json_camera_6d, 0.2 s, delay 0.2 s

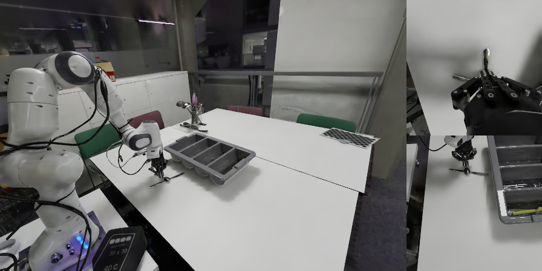R -251 238 1031, 8 91 40, 61 -37 70, 7. Camera 650, -7 -90 -42
{"arm": {"position": [-0.251, 0.238, 1.031], "rotation": [-0.790, -0.185, 0.584, 0.607, -0.369, 0.704], "gripper": 0.007}}

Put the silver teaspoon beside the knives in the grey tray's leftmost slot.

{"arm": {"position": [-0.234, 0.118, 1.028], "rotation": [-0.902, -0.108, 0.419, 0.422, -0.435, 0.796], "gripper": 0.000}}
